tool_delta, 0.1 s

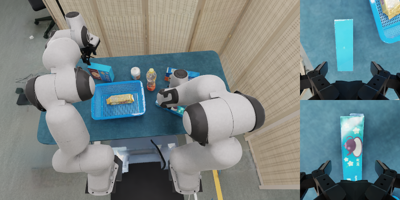R 150 1003 508, 0 100 1, -47 1 -88, 85. L -387 867 765, 0 100 0, -25 0 -97, 85. Camera 1100, 0 89 47, 100 0 0

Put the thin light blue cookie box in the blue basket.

R494498545499501500500
